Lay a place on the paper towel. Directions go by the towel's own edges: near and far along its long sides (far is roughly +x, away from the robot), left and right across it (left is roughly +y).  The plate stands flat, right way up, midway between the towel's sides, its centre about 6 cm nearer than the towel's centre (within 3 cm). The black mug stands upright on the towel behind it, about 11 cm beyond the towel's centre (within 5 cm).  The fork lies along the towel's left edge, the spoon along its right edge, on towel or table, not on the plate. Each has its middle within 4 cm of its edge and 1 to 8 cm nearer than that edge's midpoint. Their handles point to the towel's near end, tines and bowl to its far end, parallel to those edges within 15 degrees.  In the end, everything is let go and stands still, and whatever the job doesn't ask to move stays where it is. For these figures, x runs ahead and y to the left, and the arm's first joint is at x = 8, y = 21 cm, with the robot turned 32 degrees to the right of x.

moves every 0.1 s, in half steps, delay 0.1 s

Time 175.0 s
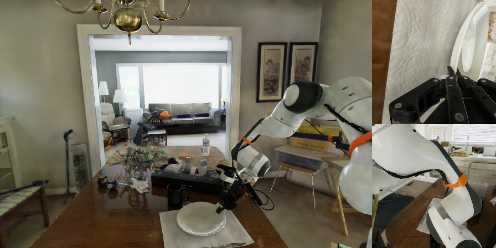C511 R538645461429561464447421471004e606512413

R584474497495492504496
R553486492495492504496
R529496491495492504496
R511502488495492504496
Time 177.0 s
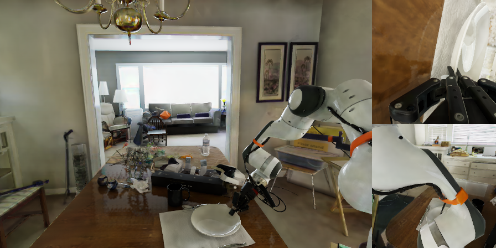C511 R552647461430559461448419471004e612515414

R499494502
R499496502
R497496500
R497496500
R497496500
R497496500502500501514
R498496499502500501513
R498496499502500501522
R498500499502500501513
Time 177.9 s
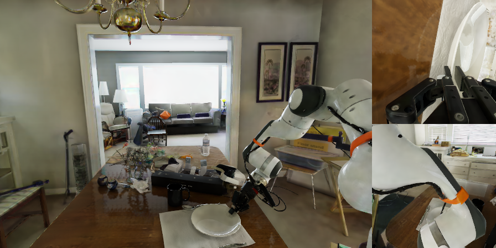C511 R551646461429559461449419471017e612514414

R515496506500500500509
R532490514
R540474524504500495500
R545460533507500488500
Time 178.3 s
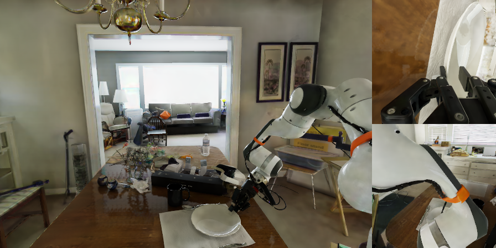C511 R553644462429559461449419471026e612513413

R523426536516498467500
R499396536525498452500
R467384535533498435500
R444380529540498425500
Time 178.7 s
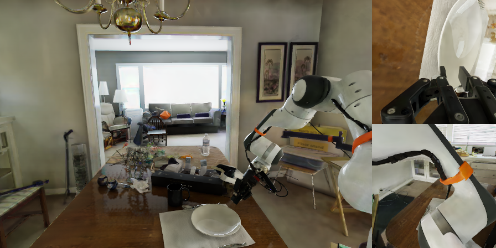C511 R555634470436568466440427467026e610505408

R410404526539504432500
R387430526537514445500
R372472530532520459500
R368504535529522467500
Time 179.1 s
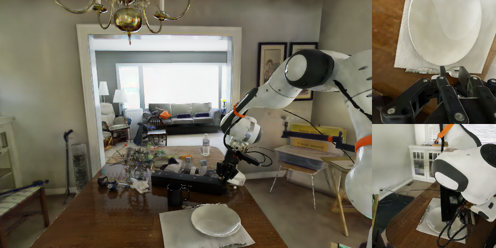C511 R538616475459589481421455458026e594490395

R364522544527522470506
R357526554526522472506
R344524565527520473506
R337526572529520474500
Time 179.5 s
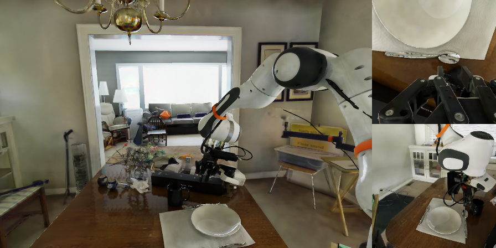C511 R516614477472596496411472464032e581491391

R331528575529520474500
R328530577529520474500
R334536575529520474500
R344540572527518473500
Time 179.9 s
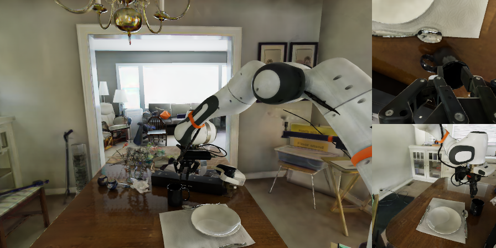C511 R492614483484598510405487472033e565500390

R386560561521512481500
R424576551515504486500
R462570542509500491500
R483552537507498493500
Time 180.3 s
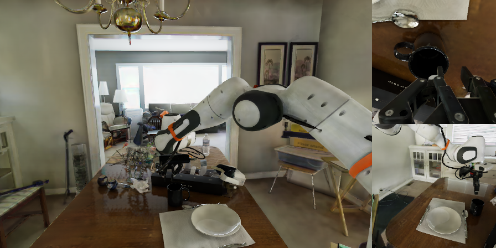C511 R476619487492598518402496478033e553514390

R490530530506498495500
R490516520505498496500
R491512513504496495500
R491514509502496497500
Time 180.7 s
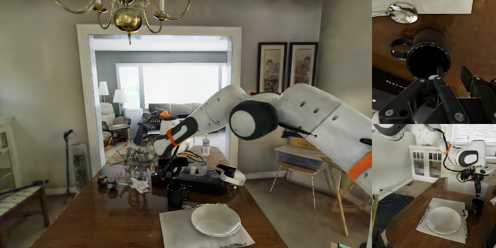C511 R475622490494598519402498479033e552520392

R491516509
R493516507
R496510505
R498502503
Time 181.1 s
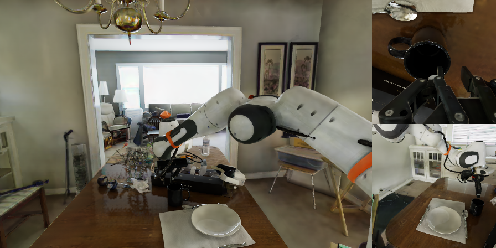C511 R474624491495598520403499478033e551522393

hold
R500494500
R501496498
R502498497
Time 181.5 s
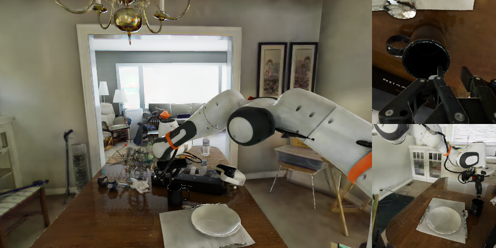C511 R474624492494598521403499477033e551523393

R504500495
R504498495
R504498495
R504498495
R504498495
R502516497
R503532500
R500552500
R499568502
R495570504
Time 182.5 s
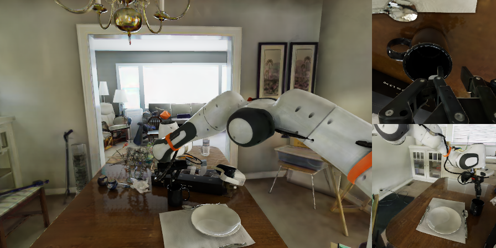C511 R475627491496598520403500477033e551524393

R490562510
R485544514504500505500
R481528516505500506500
R480512517505500506500
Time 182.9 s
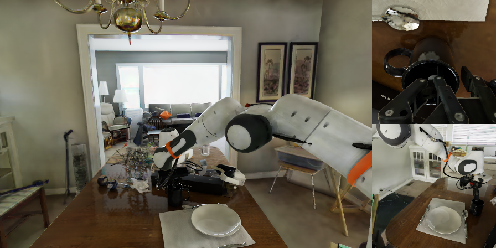C511 R476636490497598518403502477033e550528394

R481504516505500506500
R481500516505500506467
R484500515505500506467
R485502514504502505469
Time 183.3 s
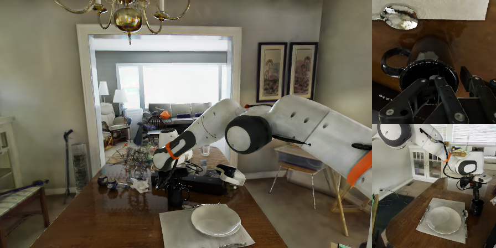C511 R476636490497598519403502477026e550529394

R486504512504502505479
R486492512504502505489
R486478512504500505493
R487452508504500505493
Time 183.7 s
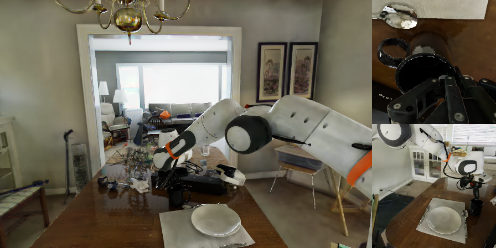C511 R476636490497598519403501477007e550529394

R488426503504500505493
R492418470504516505493
R501420434502532504493
R513442383500550500493
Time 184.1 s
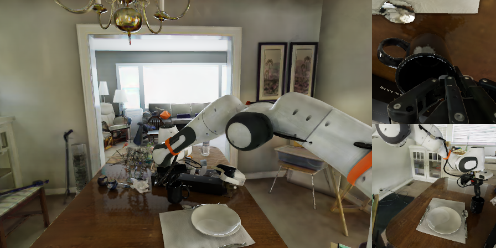C511 R474629490496598521402500480007e550525392

R522462348500562500493
R527476327502568501493
R532482323502572504493
R536484335502570504493
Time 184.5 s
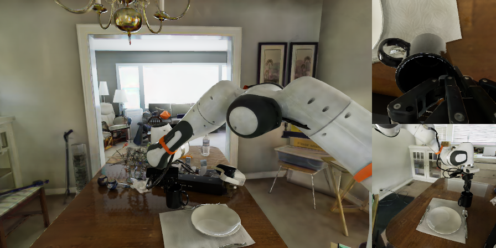C511 R474626471504598521400502509007e546512380

R538484349502566504493
R534498386503552507493
R527514416503540507493
R521534451501524508493
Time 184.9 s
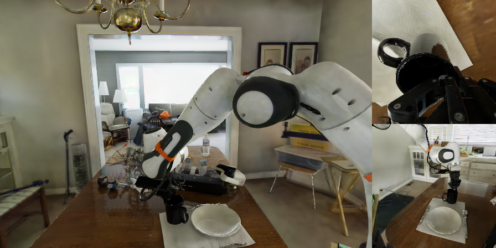C511 R477627450511597519408503538007e545504367

R512546477501514508493
R505542494501508508493
R496536499501506508493
R487522501501504508493
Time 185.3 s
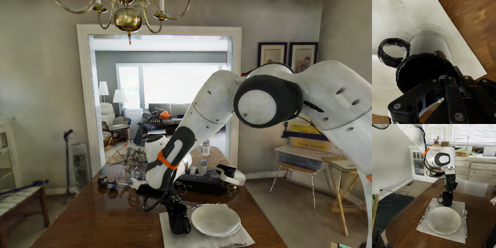C511 R481634445513597519411503545007e544503365

R484510501501504508493
R483502500500504510493
R483502500500504510493
R483502500500504510493
R483502500500504510493
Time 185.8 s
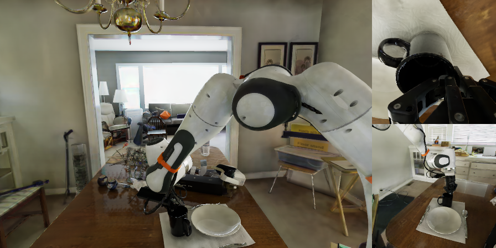C511 R481635445513597519411503545007e543504365

R486502499500502507493
R491502499
R496502499
hold
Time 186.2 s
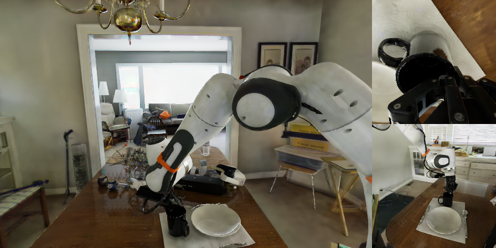C511 R479635445510598519411500546007e543504365

hold
hold
hold
hold
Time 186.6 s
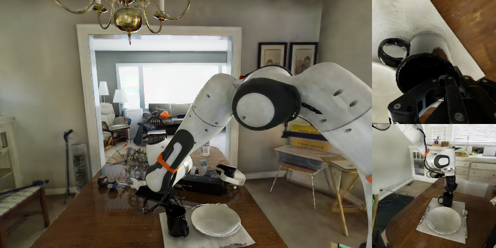C511 R479635445510598519411500546007e543504366

R500500500500500500515
R500500500500500500515
R500500500500500500528
R501500498500500500519
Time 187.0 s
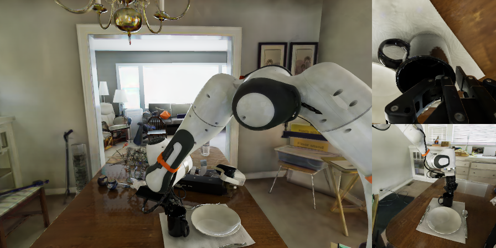C511 R479635445509598519411499546020e543504366

R503478500500500500510
R502456501
R504422501
R510392500
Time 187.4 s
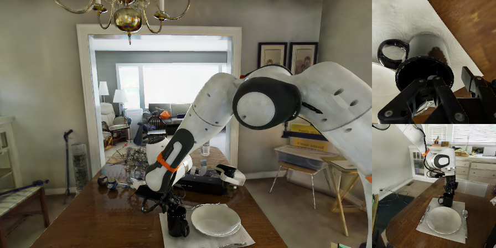C511 R478634446508598519411498546035e544503365

R533368502492486497510
R556356501486470495510
R585346502479452495521
R607340506475440497513
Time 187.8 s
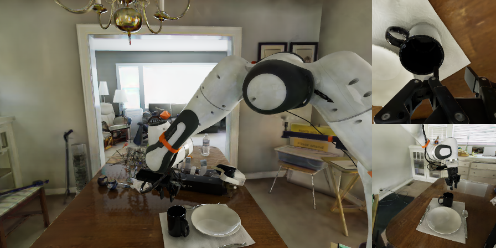C511 R478617448505598517408498540045e551495365

R618336504472434497525
R620336501468430499516
R614344494468432499525
R601354490470434500518
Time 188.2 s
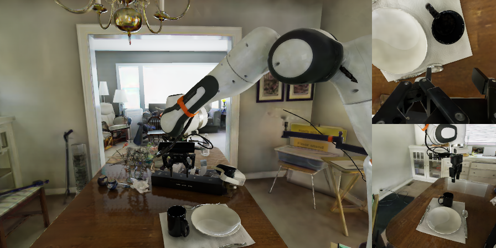C511 R493593453502600506400501509069e566483367

R579384486474444501514
R558410488478454499506
R533448489484472498505
R515478489490484497500
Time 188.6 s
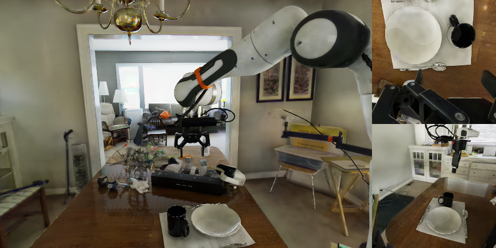C511 R506575453500600496401499483088e577477366

R507496490492492497500
R504502491495494496500
R505502494495496496500
R506502495496498495500
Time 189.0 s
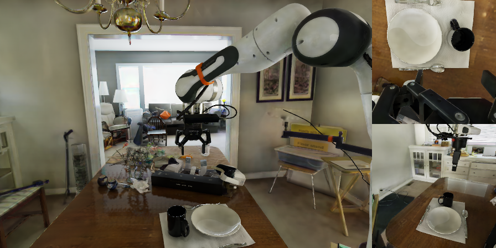C511 R506573452499600494402498478088e578476366

R507500497
R503500502
R502500504
R501500506
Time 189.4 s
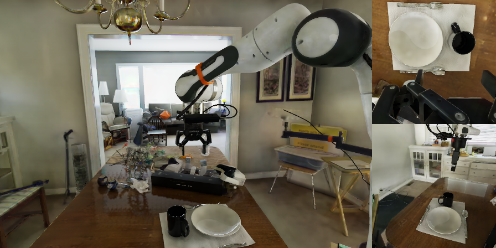C511 R507573451501600492403499478088e577476366

R501500506
R502500504
R503500502
hold
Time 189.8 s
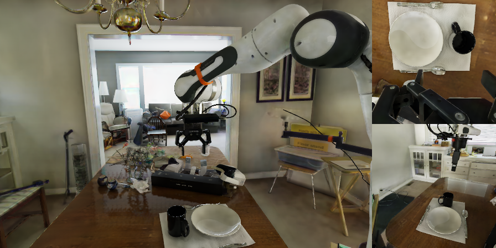C511 R507573452501600492403499478088e577477366

hold
hold
hold
hold
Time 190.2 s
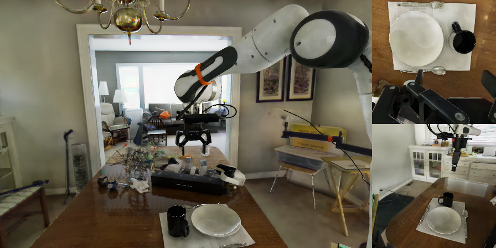C511 R507573452501600492403499478088e577477366

hold
hold
hold
hold
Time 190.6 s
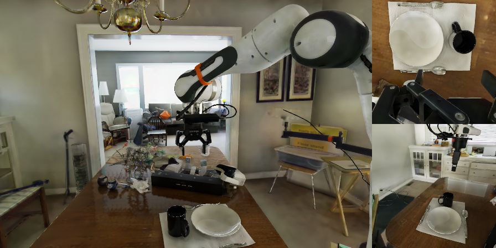C511 R507573452501600492403499478088e577477366

hold
hold
hold
hold
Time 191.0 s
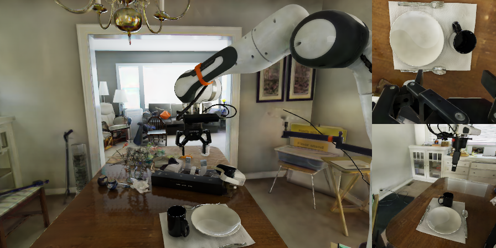C511 R507573452502600492403500477088e577477366

done
